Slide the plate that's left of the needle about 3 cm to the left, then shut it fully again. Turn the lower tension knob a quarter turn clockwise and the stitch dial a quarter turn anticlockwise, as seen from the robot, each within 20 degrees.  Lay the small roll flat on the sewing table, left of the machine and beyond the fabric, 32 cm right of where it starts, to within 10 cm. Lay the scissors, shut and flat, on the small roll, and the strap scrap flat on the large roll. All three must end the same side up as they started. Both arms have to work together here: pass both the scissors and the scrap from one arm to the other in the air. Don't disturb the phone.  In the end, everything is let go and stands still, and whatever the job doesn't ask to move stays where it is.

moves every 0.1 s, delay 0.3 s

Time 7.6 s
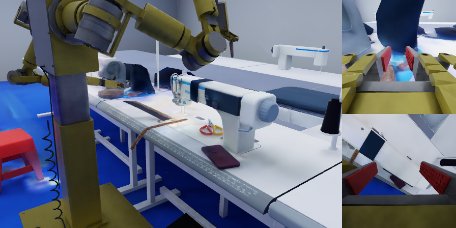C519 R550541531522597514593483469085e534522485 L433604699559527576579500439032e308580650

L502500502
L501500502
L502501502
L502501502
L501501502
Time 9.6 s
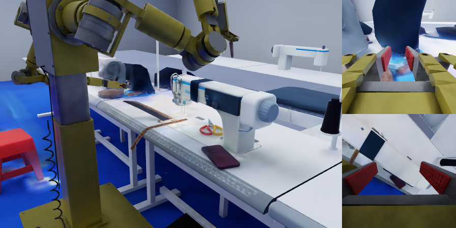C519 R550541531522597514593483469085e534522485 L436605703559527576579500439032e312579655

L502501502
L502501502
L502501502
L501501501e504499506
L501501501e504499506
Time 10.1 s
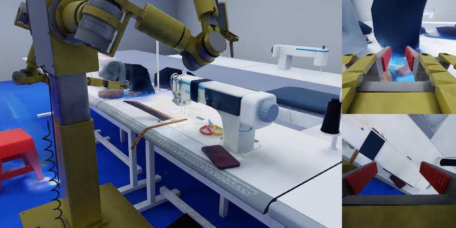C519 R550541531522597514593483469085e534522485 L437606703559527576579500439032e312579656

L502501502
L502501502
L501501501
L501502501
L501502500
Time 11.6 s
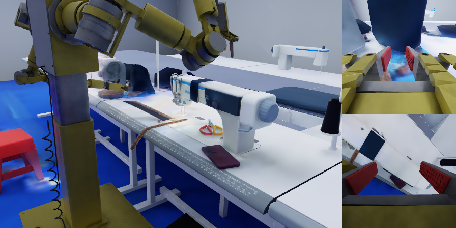C519 R550541531522597514593483469085e534522485 L438609705559528576579501439032e313579658

hold
L500502500
L500502500
L500502500
hold
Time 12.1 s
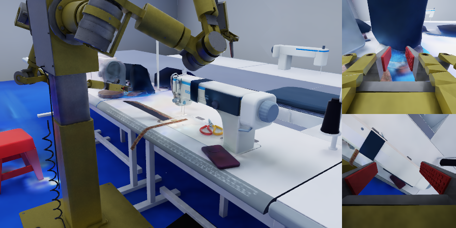C519 R550541531522597514593483469085e534522485 L437610705559528576579501439032e313579658

L501502500
L501503500
L500502500
L500500500
hold
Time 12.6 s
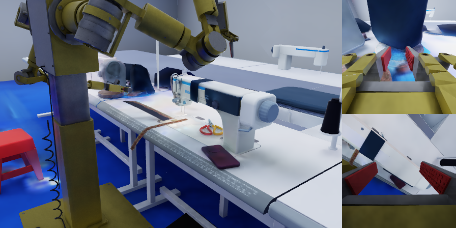C519 R550541531522597514593483469085e534522485 L437611705559527576579501439032e313579658

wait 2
L500502498
L500503496
L502503492
L503502488
L502501490
L502501490
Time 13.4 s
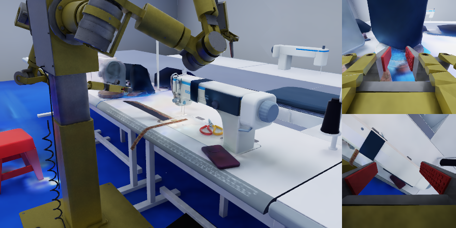C519 R550541531522597514593483469085e534522485 L438611704558527577579501439032e314579657

L502501487
L502501485
L502501486
L502502486
L502501485e501505482
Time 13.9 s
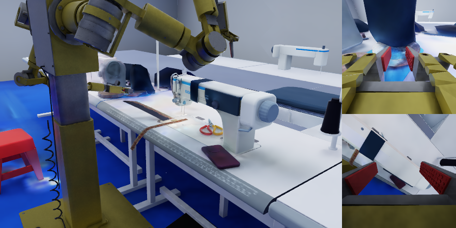C519 R550541531522597514593483469085e534522485 L439611698558526577580500439032e316581653

L502501485e500505480
L502502488
L504501489
L505501489
L504501490
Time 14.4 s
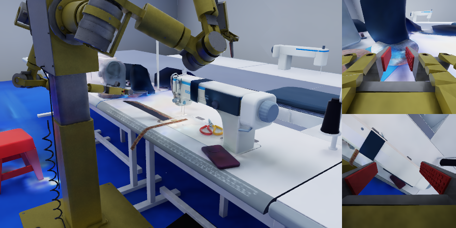C519 R550541531522597514593483469085e534522485 L440611691558526577579501439032e317583646

L503501491e501502484
L503501492e500502483
L501502494
L503501494
L504501495
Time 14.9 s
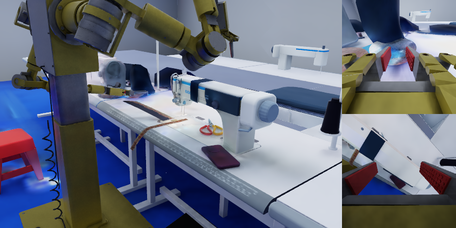C519 R550541531522597514593483469085e534522485 L442611686559526577579501439033e318585641

L504501495
L503501496e501501489
L503500496e500501488
L501501497
L502501497
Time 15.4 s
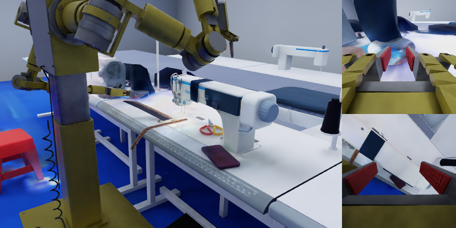C519 R550541531522597514593483469085e534522485 L444611684558526577579501439033e320586637

L502501497
L502501497
L502501497
L502501498
L502500498e500500492
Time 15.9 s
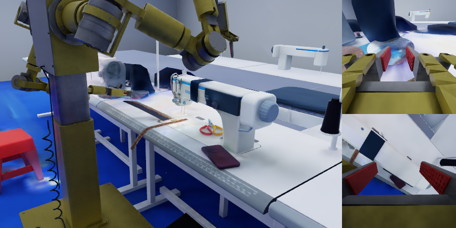C519 R550541531522597514593483469085e534522485 L445611682558526577579501439033e320586634

L501500498e499500491
L500501498
L501501498
L502501498
L502501498
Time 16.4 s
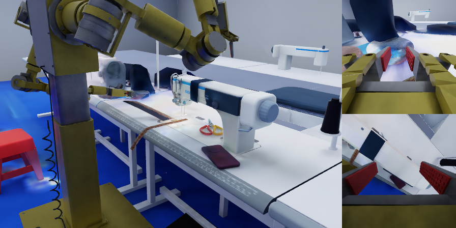C519 R550541531522597514593483469085e534522485 L446611681558526577579501439033e321586632

L502501497
L501501497
hold
hold
hold
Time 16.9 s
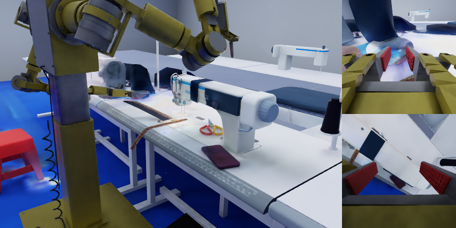C519 R550541531522597514593483469085e534522485 L446612680558526577579501439033e322586631

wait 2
L501494500
L501486500
L501490505
L502496511
L503498513
L503497514
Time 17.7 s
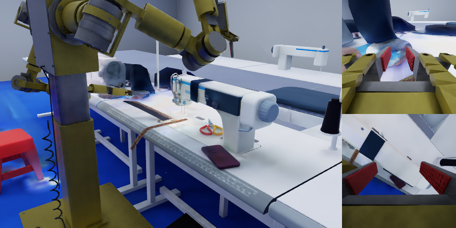C519 R550541531522597514593483469085e534522485 L447609679559527576579501439033e322586630

L503497514
L502498509
L502500509
L502502512
L502502514
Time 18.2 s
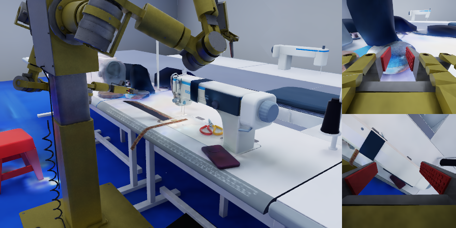C519 R550541531522597514593483469085e534522485 L448609685558528576579500439033e323586633

L503503513
L503503514
L502501509
L501506503
L501512500
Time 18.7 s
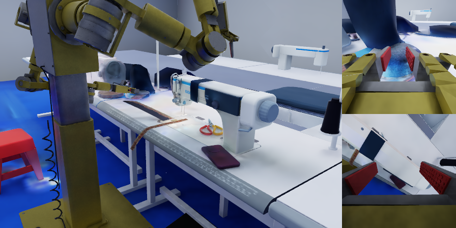C519 R550541531522597514593483469085e534522485 L449610692559528576579500439033e323586637

L504508494
L507502490
L508501489
L506501490
L508500491
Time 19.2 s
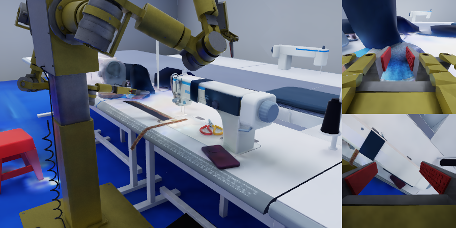C519 R550541531522597514593483469085e534522485 L451611693558526577579501439033e325586638

L510501491
L511501491500502499500
L511501491
L511500491500501500500
L512500491499502500500
